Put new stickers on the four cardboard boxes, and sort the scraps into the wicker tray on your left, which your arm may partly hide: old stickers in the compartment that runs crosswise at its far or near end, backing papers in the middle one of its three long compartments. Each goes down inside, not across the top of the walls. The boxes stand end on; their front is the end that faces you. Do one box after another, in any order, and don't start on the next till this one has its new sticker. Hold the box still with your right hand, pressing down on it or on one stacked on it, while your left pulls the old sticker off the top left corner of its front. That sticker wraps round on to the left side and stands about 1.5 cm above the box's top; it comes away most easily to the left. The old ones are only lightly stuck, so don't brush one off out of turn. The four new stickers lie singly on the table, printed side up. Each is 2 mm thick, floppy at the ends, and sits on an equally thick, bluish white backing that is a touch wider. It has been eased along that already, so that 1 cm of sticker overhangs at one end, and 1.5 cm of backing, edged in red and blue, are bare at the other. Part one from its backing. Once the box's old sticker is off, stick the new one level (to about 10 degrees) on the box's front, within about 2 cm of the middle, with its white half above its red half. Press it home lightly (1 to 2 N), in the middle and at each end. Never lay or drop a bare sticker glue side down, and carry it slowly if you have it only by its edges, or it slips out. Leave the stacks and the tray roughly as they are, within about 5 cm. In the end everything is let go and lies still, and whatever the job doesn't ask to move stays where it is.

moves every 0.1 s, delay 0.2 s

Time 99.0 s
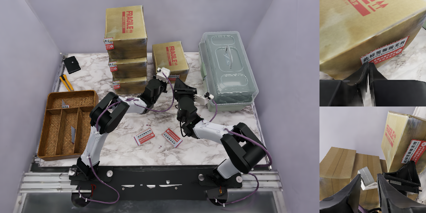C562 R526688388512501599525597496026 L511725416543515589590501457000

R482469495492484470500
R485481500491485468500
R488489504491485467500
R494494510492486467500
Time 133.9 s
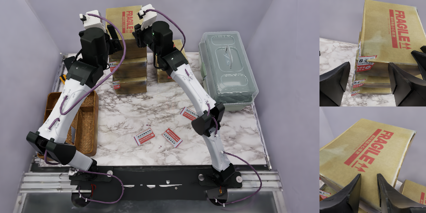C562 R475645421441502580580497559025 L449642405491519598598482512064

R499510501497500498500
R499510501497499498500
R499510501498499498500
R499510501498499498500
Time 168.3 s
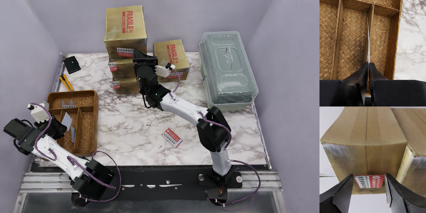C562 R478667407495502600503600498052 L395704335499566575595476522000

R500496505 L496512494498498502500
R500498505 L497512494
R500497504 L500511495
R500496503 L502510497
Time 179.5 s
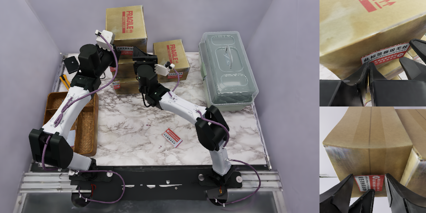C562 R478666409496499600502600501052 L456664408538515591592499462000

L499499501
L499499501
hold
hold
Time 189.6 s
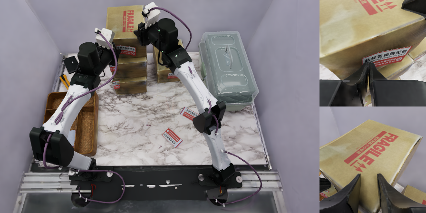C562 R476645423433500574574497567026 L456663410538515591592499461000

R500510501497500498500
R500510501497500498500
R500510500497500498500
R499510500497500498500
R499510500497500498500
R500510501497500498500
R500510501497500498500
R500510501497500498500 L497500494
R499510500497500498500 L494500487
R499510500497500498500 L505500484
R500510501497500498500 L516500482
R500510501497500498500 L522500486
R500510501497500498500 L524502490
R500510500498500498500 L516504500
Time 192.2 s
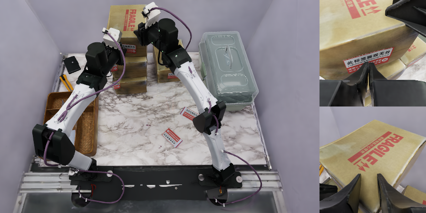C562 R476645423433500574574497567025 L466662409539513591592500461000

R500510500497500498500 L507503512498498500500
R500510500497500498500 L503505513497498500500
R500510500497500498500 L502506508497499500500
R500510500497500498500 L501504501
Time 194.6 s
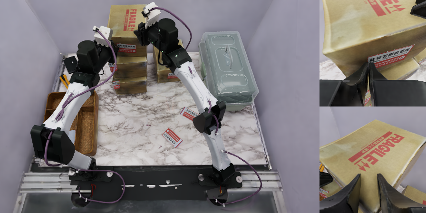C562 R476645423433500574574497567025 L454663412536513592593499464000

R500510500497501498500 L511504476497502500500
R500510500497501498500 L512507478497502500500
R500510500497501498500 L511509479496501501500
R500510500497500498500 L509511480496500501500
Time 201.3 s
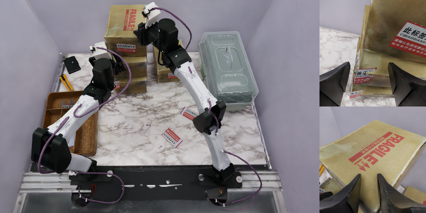C562 R476645423433500574574497567025 L446675406490516598597479514064

R501513500496501497500 L499516503497502502500
R501513500496501497500 L499514503497502501500
R501513500496501497500 L499514503497502501500
R501513500496501497500 L499514503497502502500
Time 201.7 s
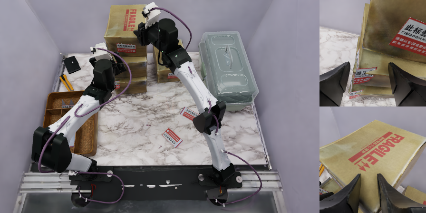C562 R476645423433500574574497567025 L447677406490516598597479513064

R501513500496501497500 L499513503497501502500
R501513500496501497500 L499510502
R501513500496501497500 L500504501
R501512500496501497500
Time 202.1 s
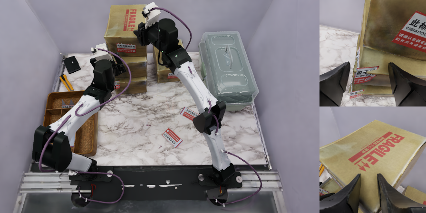C562 R476645423433500574574497567025 L447680407491518598597480513064

R501513500496501497500
R501512500496501497500
R501513500496501497500
R501513500496501497500 L499501500500500501467
R501513500496501497500 L499501500500500501467
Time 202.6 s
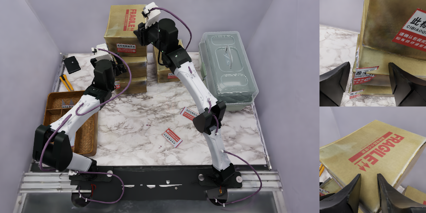C562 R476645423433500574574497567025 L447680407491518598597480513064

R501513500496501497500 L499501499499500500477
R501512500496501496500 L504503498499502500491
R501513500496501496500 L503502498499502500491
R501512500496501497500 L500501498499502500491
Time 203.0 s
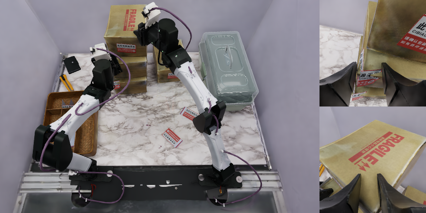C562 R476645423433500574574498567025 L445679408489517598597480514040

R501512500496501497500 L496500497
R501512500496501497500 L493499496
R501512500497501497500 L492497494
R501512500496501497500 L489495492
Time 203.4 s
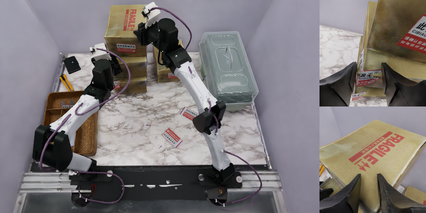C562 R476645423433500574574498567025 L445679408490517598597480513040

R501513500496501497500 L487492481
R501513500496501497500 L486489470
R501512500496501497500 L487486459
R501513500496501497500 L489483455
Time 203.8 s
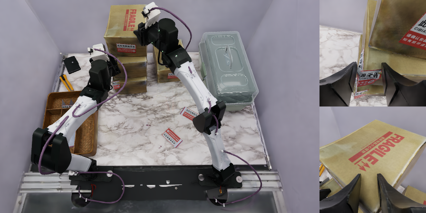C562 R476645423432500574574498568025 L443679404493518598597480511040

R502504498500501499500 L492483461
R504495496503501501500 L494487468
R505484493507501503500 L495494481
R506477492509501505500 L495500491499496500490
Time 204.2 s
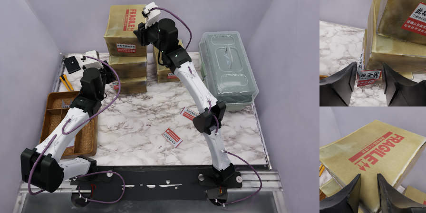C562 R476645423432498574574497567025 L440674392494517598597480509040

R507472491510501505500 L495500496499496500490
R507467490510500506500 L496499498500496500490
R508464490510500506500 L497497498500497500490
R508461489511500506500 L497496498501497499490
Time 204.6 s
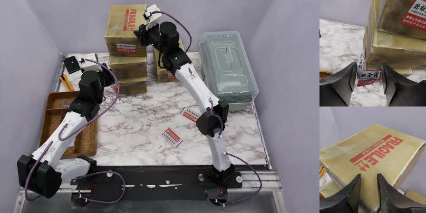C562 R476645423433493574574497567025 L440675390494519598598481510040

R508459488511500506500 L497496499501497499490
R508457487512500507500 L497495499
R509455487512500507500 L498495499
R510452487512500507500 L500495500
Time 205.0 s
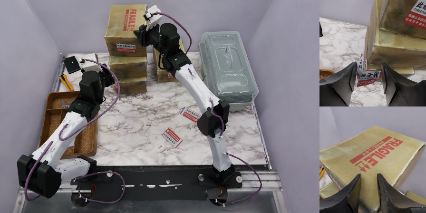C562 R476644423433491574574496567025 L439675390491519598597481512040

R510451486512500507500 L500495500
R509451486512500507500 L501495500
R509452486512500507500 L501495500
R509451486512500507500 L501496500
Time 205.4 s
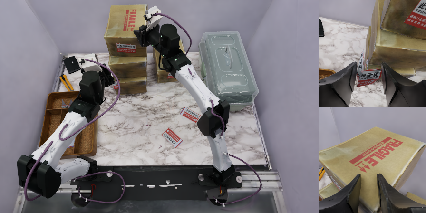C562 R476644422433490573574496567025 L439675390490519598597481513040

R509451486512500507500 L501496500
R509451486512500507500 L501496500
R509452486512500507500 L501497500
R509453487511500507500 L501497500
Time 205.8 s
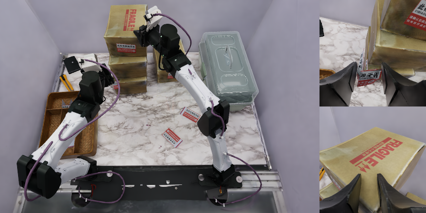C562 R476644422433490573574496567025 L439675390490519598597481513040

R509454489511501507500 L500497500
R508455490511501507500 L500498500
R507459492510501507500
R506465494509501506500
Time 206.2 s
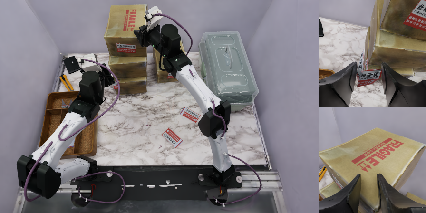C562 R477642421432489573573495568025 L439674390491518598597480513040

R504475497507501505500
R502485500504501503500
R500493501
R500497501
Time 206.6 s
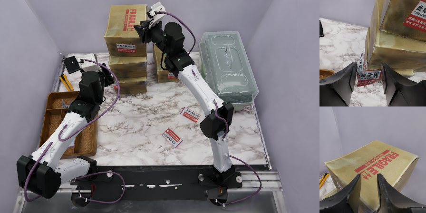C562 R478634419433480572574494567025 L439674389491518598597480513040

R499504503
R499509504
R499510504
R499510504
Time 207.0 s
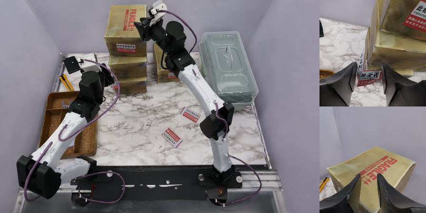C562 R479630418434477571574493567025 L439674389491518598597480513040

R499509504
R499509504
R498509503
R498509503
R503510496495500496540 L493505500497502501490
R509511489492500493540 L487510500495503502490
R516512477488500489532 L477519498491506504490
R523508466486500487506 L468526497487507505490
R525499461488500488500 L471528496486509506490
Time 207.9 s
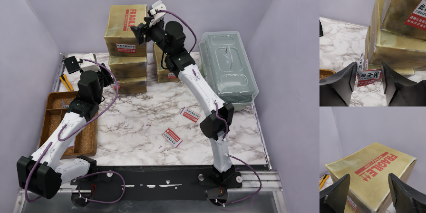C562 R479635418433486573574494567066 L436675390492520598597480512040

R527496458489500488500 L473534495484512506490
R526504460487500486500 L476536494483514507490
R522516466485500485500 L477534495484513506490
R521526467483500484500 L476536496483514506490
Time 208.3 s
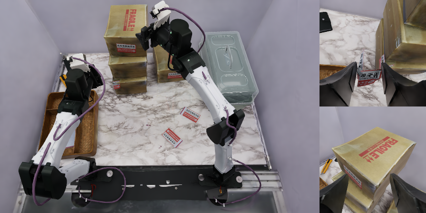C562 R486632407432500574573493568069 L424681389495531595598485510040

R522525466483500484500 L476538497482515506490
R522519465485500486500 L477535497484514506490
R523511461487500487500 L475536495483514506490
R523509458487499487500 L475536494483515506490
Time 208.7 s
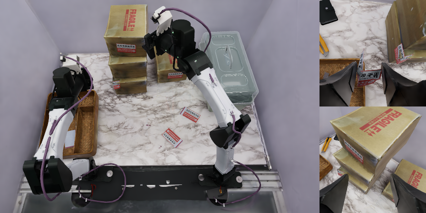C562 R491643401435524572573494568069 L413689388500545589599490505040

R520508460488499488500 L475532495485514505490
R519514460487499487500 L474535494484514505490
R519521460486499486500 L474536493483515505490
R517522463487499486500 L477533493485514504490
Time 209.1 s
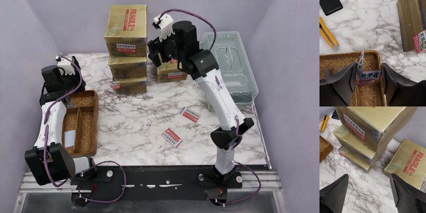C562 R496646392439540568573494569069 L403697388505557582600495498040

R517524463486499486500 L481529493487512503490
R517524462486499486500 L487526492488511502490
R515522466488499488500 L492520493491510501490
R515528467487499487500 L496515495493508500490
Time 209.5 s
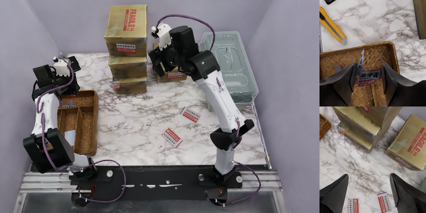C562 R500655384446558561572494570069 L395704387509566574600498490040

R515531466486500486500 L500513494495506499490
R514532468486500487500 L503510495496504499490
R513536468486500486500 L502509496497503499490
R512539468485500486500 L502509496497503499490
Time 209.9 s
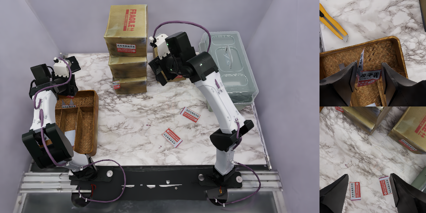C562 R503664376454571553571493571069 L394705386511569572599499486040

R512536469486500487500 L502508496497503499490
R510537469486501488500 L502508497497502498490
R510538470486501488500 L501507498498501498490
R510539470486502488500 L500505498
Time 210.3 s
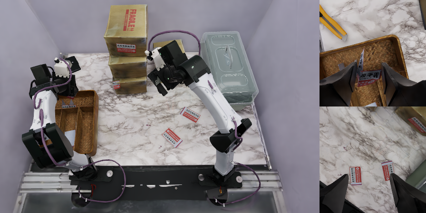C562 R505676370464584542569493572069 L394706386512570570599499484040

R509539471486502489500 L500501499
R508541472486502489500
R507542473486502488500
R506530479490502491500
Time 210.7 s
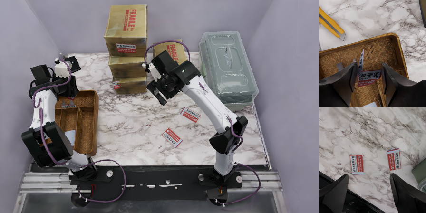C562 R507689363476592530568494573069 L394707386513570570599497484040

R504532480490502491500
R504539480488502490500
R504549478486502488500
R502543482488502490500
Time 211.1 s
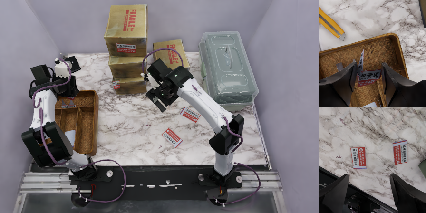C562 R508697358483596523568494573069 L394707386513570570599497484040

R500545484488502489500
R499546485488503490500
R499551483487503489500
R501544484489502490500
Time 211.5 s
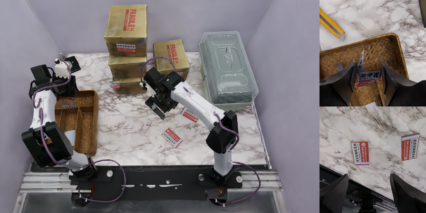C562 R508709354492599513567496574069 L394707386513570570599497484040

R501544483489502490500
R500540484490502491500
R500539484490502491500
R502538484490502491500
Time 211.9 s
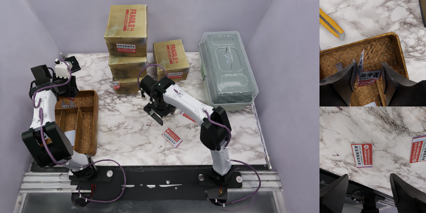C562 R507720352500600505567496574069 L394708385513571569599497484040

R503533484490502491500
R504527485492502492500
R504523486492502493500
R504520486493501494500
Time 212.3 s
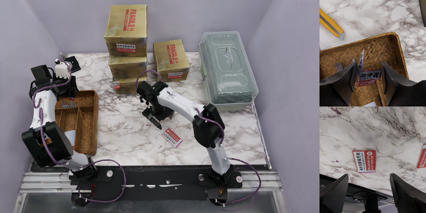C562 R506729350506600499568496574069 L394708385514571569599497484040

R505518486493501494500
R505518486493501494500
R506518485493502494500
R506518485493502494500
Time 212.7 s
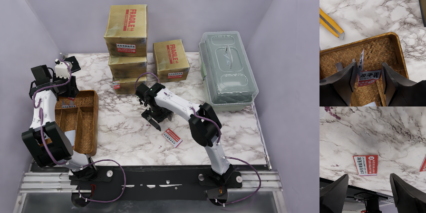C562 R505732350508600498567496574069 L394708385513571569599497484040

R506515485493502494500
R506512486493501495500
R507510486494501495500
R506508487494501496500
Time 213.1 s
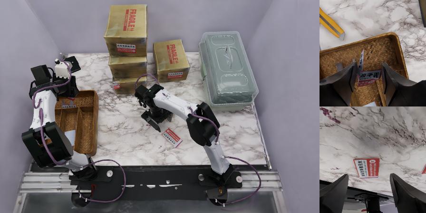C562 R505735349509600497568496573069 L394708385513570570599497484040

R506508487494501496500
R506508487494501496500
R506507487494501496500
R506505489495501497500
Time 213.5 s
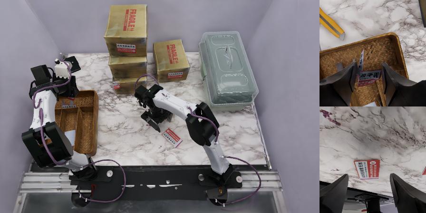C562 R505736349510599496568496573069 L394708386513570570599497484040

R505502492497501498500
R503499496
R502498498
R500497500
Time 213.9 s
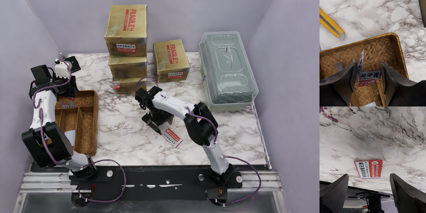C562 R507738346513599492568497573069 L394708386513570570599497484040

R500497501
R500497501
R499498501
R499498501
R499498501
R499498501
R499498501
R500498501
R499503501500500501500 L499506500
R499508501499500502500 L498511500
R498514502 L498521500
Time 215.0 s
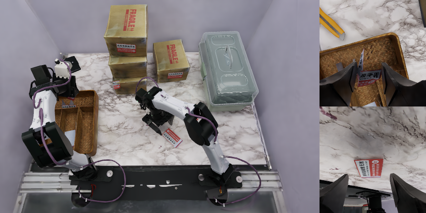C562 R507738346513599492569497573069 L394708386513570570599497484040

R497518503499499503500 L497525501
R496518504500499504500 L497523503
R497517504500499503500 L496520505
R497515504 L495517506
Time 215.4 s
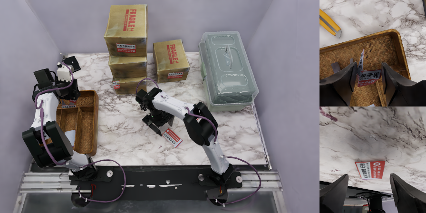C562 R507740345512599491569499573069 L395714384514571569599497484040

R497512505 L495518505500500501490
R498512504 L496518504
R499512503 L496517503
R500512503 L496516502
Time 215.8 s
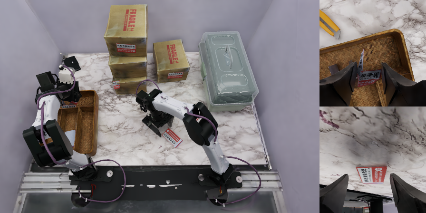C562 R506742345510599491569499573069 L394718385513570570599498484040

R499512503 L496516502499500501515
R499513503 L496517502498500501515
R500513503 L496515502498500500513
R500512502 L496513502
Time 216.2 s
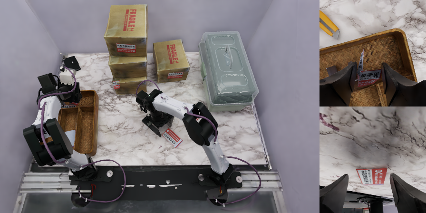C562 R506742345510599491569499572069 L394720385513570571599498484053

R500512502 L496511501
R501512502 L497509500
R501511502 L497509500
R501510502 L497510499
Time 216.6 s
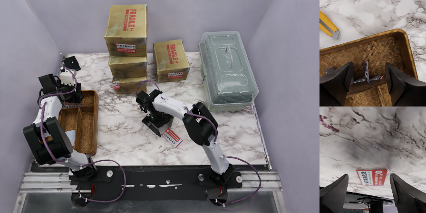C562 R506743345510599492569499573069 L394721386513569571599498484054

R501507502 L497509499
R500503502 L497506499
R500501502 L498501500
hold
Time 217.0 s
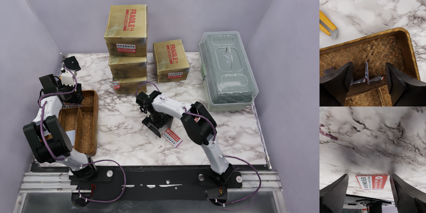C562 R506745345510599491568500574069 L394723385513571569599497484054

hold
hold
R501501501500500500477 L500492500
R500500501500500500476 L500485500
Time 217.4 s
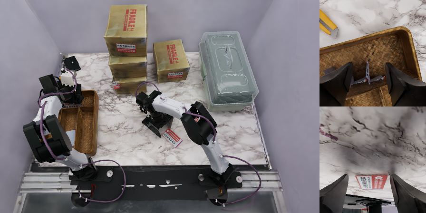C562 R506745346510599491568500574066 L393724385513571569599497484054

R500500500500500500483 L509476496502502499500
R499500499500500500494 L518466492504504498500
R499499499500500500494 L531464487507508496500
R499498499499500500494 L542466484509511494500
